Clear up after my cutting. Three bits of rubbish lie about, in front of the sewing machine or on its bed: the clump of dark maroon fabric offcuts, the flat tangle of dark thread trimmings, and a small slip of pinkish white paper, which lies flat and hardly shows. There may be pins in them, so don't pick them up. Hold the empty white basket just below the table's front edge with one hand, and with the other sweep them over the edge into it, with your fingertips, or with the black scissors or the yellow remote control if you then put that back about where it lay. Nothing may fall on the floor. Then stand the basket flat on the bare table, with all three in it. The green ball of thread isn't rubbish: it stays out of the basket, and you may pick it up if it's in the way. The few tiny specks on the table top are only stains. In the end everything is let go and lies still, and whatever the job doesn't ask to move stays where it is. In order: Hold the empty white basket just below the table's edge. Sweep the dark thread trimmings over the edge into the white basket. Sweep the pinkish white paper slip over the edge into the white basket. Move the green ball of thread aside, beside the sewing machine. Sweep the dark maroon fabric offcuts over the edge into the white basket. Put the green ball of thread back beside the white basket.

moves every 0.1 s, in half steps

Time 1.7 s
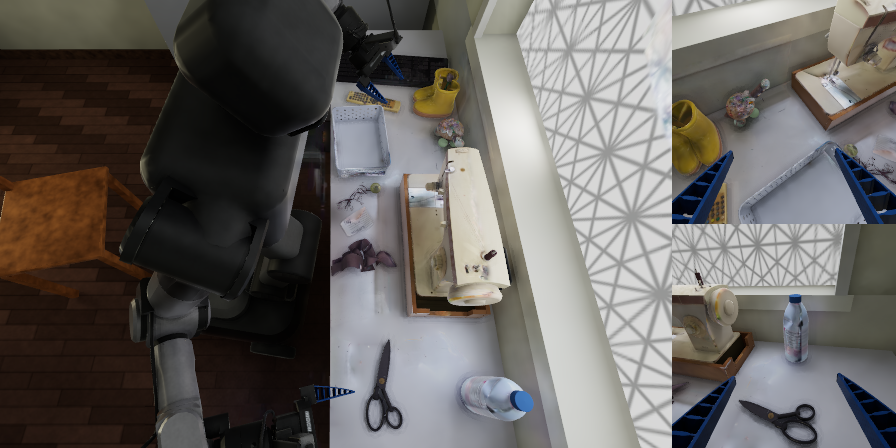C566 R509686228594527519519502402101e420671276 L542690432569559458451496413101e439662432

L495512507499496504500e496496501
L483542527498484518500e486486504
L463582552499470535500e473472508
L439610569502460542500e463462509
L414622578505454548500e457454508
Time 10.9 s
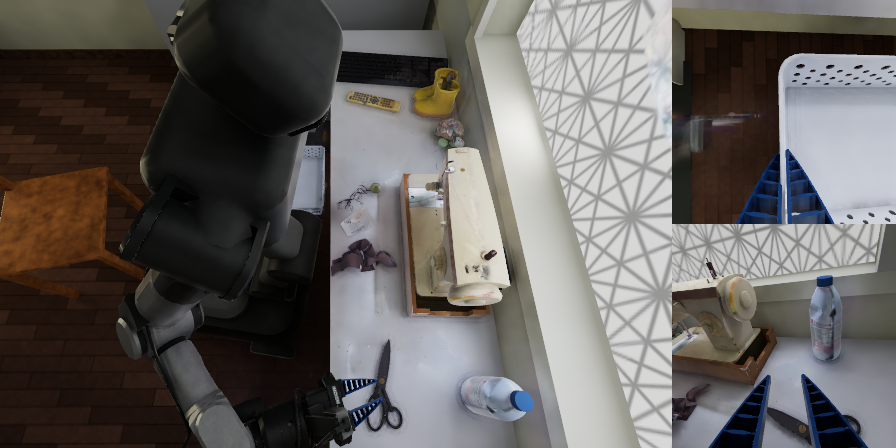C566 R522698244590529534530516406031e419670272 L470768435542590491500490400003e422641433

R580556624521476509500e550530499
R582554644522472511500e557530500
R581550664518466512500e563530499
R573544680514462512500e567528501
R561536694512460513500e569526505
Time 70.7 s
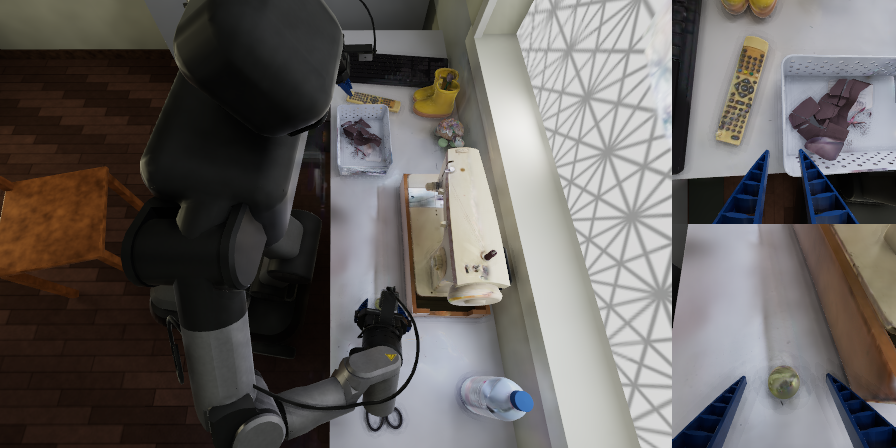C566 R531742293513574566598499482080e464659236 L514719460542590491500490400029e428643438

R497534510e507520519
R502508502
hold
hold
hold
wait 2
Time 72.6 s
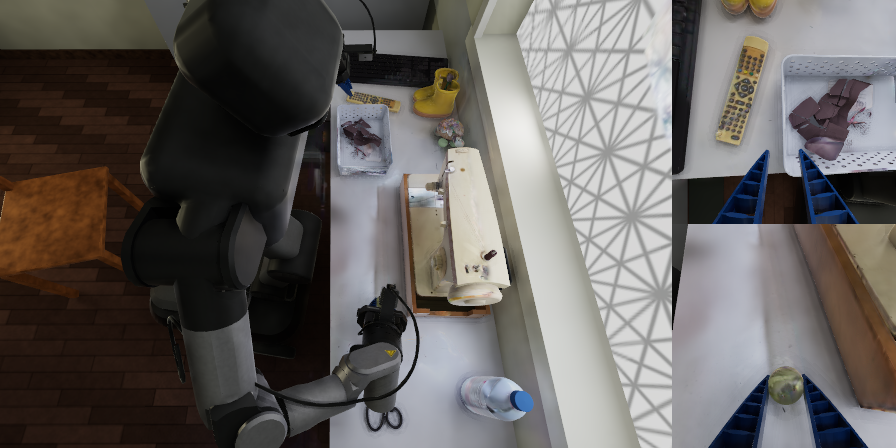C566 R531742294513574566598500481031e465659237 L514719460542590491500490400029e428643438

R500490498
hold
hold
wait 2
R497502506e501504504
R489506536501498504490e502514512
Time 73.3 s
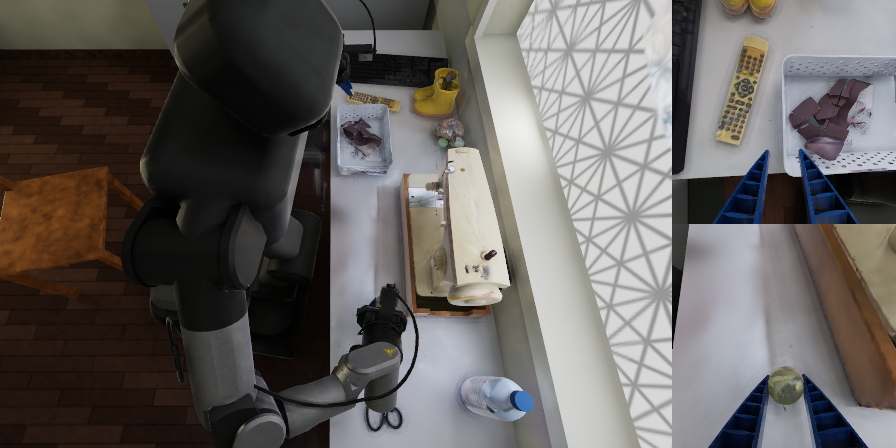C566 R530742295512575565598500481031e465659237 L514719460542590491500490400029e428643438

R482506575501494506490e504526526
R479502608501492506490e505538540
R485492625e507542548
R490482633e505542552
R495474628501500496490e505538552
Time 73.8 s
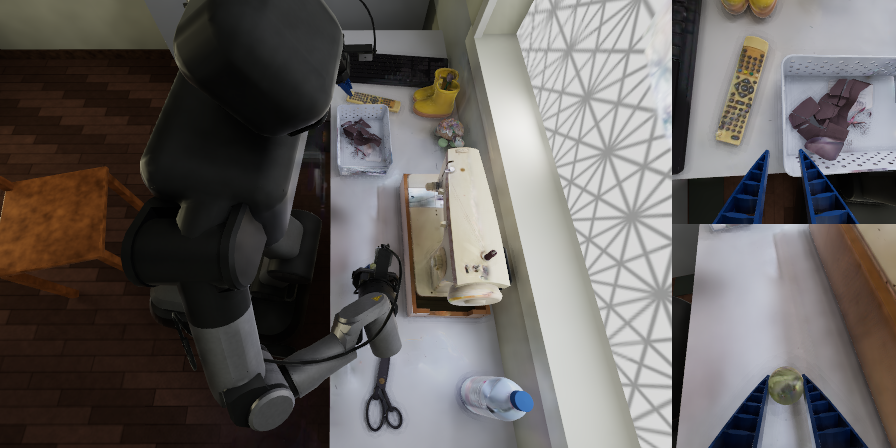C566 R527741321509576564599503483031e466668246 L514719460542590491500490400029e428643438

R501466613503502494490e503532548
R502466591505502493490e501524538
R502476556e501514524
R499490524e499506510
R499496508
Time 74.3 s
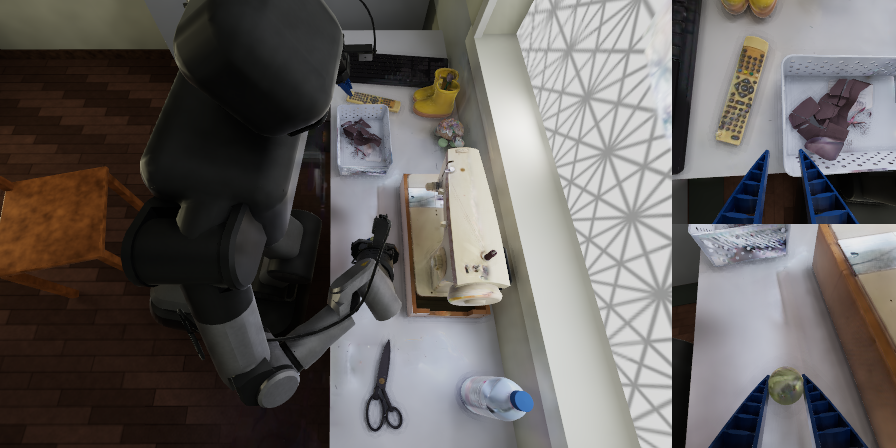C566 R528736336512575566598500482031e467673254 L514719460542590491500490400029e428643438

hold
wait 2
R502500516502502500490e505502507
R511506553505504503490e529506522
R518512601507506507490e561508544
R519514637505504507490e588504565
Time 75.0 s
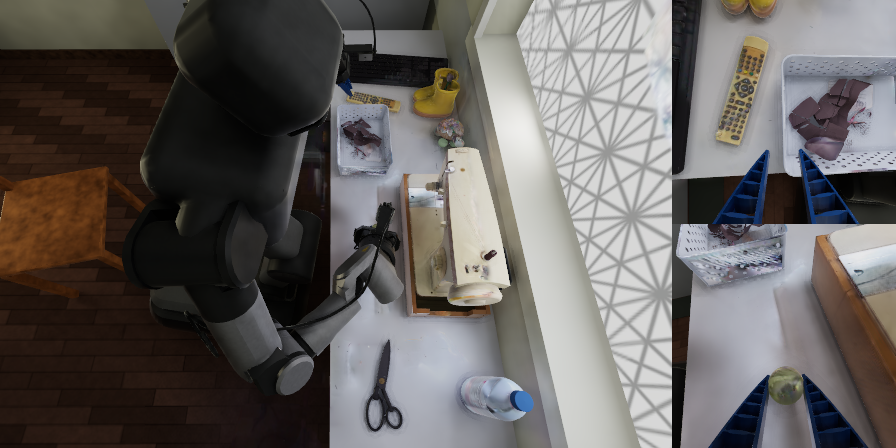C566 R530738350512573567597505477031e474673260 L514719460542590491500490400029e428643438

R511516654e600494579
R505516653e603482587
R500518631495492495490e595472588
R502520603493490491490e580468582
R504516572492490489490e557470565
